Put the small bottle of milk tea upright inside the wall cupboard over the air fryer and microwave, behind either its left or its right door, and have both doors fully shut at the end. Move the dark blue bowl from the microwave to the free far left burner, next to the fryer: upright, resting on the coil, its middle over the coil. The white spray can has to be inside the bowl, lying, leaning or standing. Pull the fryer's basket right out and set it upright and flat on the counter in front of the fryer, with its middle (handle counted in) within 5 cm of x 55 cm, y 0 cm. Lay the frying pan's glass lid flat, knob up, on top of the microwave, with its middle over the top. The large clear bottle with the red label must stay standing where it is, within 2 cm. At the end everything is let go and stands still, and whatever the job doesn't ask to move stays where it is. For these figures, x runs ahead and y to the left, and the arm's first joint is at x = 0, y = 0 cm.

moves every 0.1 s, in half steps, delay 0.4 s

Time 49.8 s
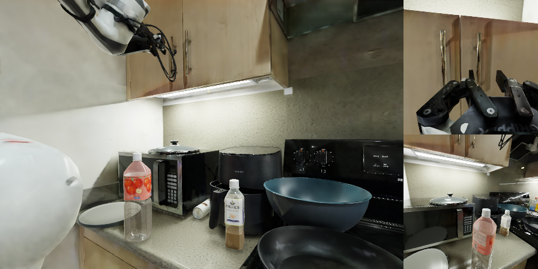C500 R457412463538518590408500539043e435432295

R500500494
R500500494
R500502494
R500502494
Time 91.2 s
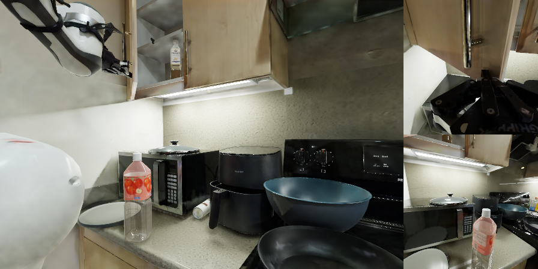C500 R430440453537515592593502462000e427434283

R564518555
R554518553496498498500
R558518561496498501500
R559516565496500501500
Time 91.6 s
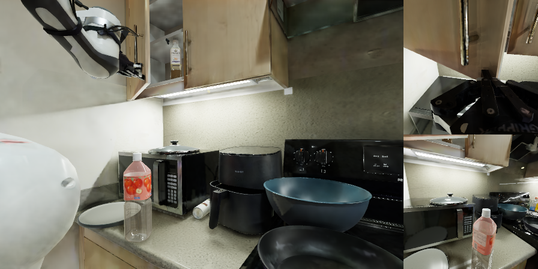C500 R441441457540516590591501459000e429433287

R550516563
R552516569496498498500
R554516575
R546514568497498500500
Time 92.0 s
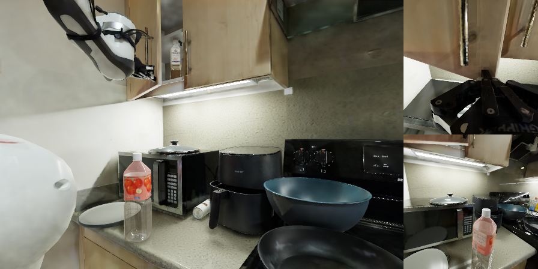C500 R452441463543516589590501457000e432432294

R545514570
R539514566497498500500
R533512562
R518512548
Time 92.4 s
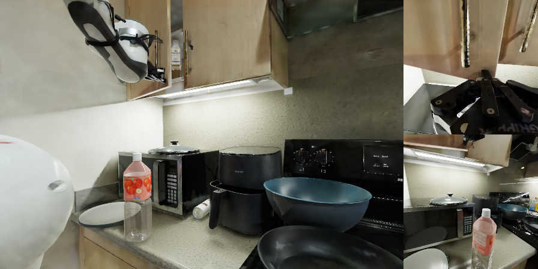C500 R461441471545516588589501454000e436432302

R513512542
R509510537496498495500
R509510535496498495500
R506510532496498495500
